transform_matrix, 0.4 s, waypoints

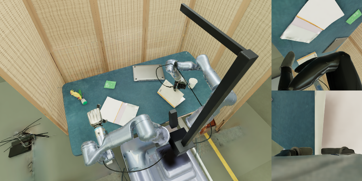R 362 -232 116, -11 47 -87, 30 -82 -49, 15, tips -8 98 108, -29 116 142, -33 74 91, -46 79 77, -59 77 63. L 303 388 209, 42 -57 -71, 90 16 41, 96, tips 8 79 128, 13 165 131, 34 86 85, 42 90 61, 54 91 47. Camera -273 363 1172, 57 -22 -80, -35 -94 1
right matrix: 0.949 0.296 -0.110 0.362 0.312 -0.823 0.475 -0.232 0.050 -0.485 -0.873 0.116; gripper: 0.015; thumb: -0.008 0.098 0.108; index: -0.029 0.116 0.142; middle: -0.033 0.074 0.091; ring: -0.046 0.079 0.077; little: -0.059 0.077 0.063
left matrix: 0.118 0.898 0.423 0.303 0.808 0.161 -0.567 0.388 -0.578 0.409 -0.707 0.209; gripper: 0.096; thumb: 0.008 0.079 0.128; index: 0.013 0.165 0.131; middle: 0.034 0.086 0.085; ring: 0.042 0.090 0.061; little: 0.054 0.091 0.047

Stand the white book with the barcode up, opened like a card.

right matrix: 0.950 0.289 -0.119 0.364 0.311 -0.831 0.462 -0.225 0.035 -0.476 -0.879 0.118; gripper: 0.000; thumb: -0.007 0.100 0.103; index: -0.029 0.110 0.140
